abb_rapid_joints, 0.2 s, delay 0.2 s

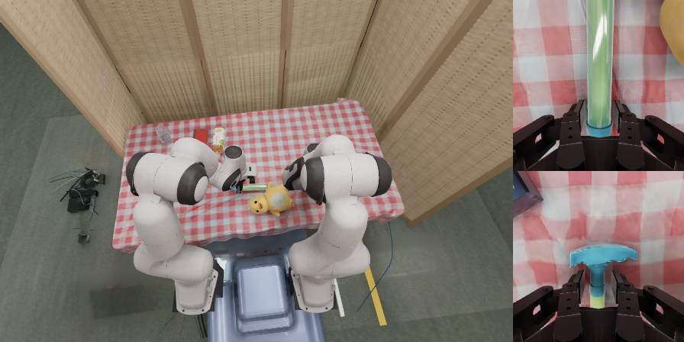R joints 0 11 0 -155 1 166 43, 405 -255 27, 0 0 -100, -100 -1 0, 31. L joints -10 16 -13 -147 11 163 12, 403 64 24, 0 0 -100, -100 -1 0, 33. Camera -167 -38 1245, 48 1 -88, -1 -100 -2
T_ROB_R: MoveAbsJ [0.0,11.3,-0.4,-154.6,1.2,165.8,43.1], vmax, fine, tool0;
T_ROB_R: g_MoveTo 31.4;
T_ROB_L: MoveAbsJ [-10.1,15.9,-12.6,-147.3,11.2,162.6,11.7], vmax, fine, tool0;
T_ROB_L: g_MoveTo 33.4;

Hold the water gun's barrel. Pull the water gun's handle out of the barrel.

T_ROB_R: MoveAbsJ [-1.0,11.2,-0.7,-154.6,1.4,165.8,41.8], vmax, fine, tool0;
T_ROB_R: g_MoveTo 0.0;
T_ROB_L: MoveAbsJ [-10.3,15.9,-12.4,-147.3,11.3,162.6,11.7], vmax, fine, tool0;
T_ROB_L: g_MoveTo 0.3;
